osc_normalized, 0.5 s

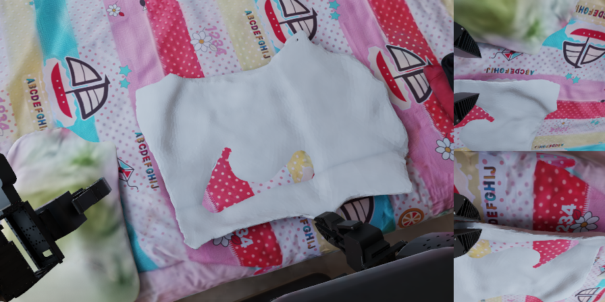R 201 -176 77, 64 25 -72, 75 -1 66, 10. L 384 229 221, 46 -37 -81, 1 -91 42, 45. Camera 160 54 929, 29 -10 -95, -34 -94 0

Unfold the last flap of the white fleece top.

[-0.024, -0.002, -0.077, 0.000, 0.136, 0.003, 1.00, 0.000, 0.000, 0.000, 0.000, 0.000, 0.000, 0.03]
